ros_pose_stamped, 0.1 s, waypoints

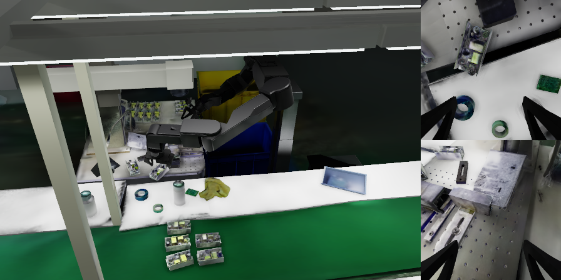R 406 -187 102, 76 28 -58, 35 -94 1, 80. L 544 228 117, -6 -26 -96, -96 30 -2, 83. Camera 455 1631 1210, -9 -82 -56, -99 10 0
right_pose: {position: {x: 0.4064, y: -0.1867, z: 0.1023}, orientation: {x: -0.874, y: -0.161, z: -0.451, w: 0.078}}
right_gripper: {position: 0.0798}
left_pose: {position: {x: 0.5445, y: 0.2281, z: 0.1168}, orientation: {x: 0.587, y: -0.798, z: 0.090, w: 0.103}}
left_gripper: {position: 0.0833}

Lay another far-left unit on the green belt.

right_pose: {position: {x: 0.4066, y: -0.1867, z: 0.1022}, orientation: {x: -0.875, y: -0.160, z: -0.450, w: 0.078}}
right_gripper: {position: 0.0795}
left_pose: {position: {x: 0.5617, y: 0.1902, z: 0.0959}, orientation: {x: 0.495, y: -0.862, z: 0.052, w: 0.092}}
left_gripper: {position: 0.0843}
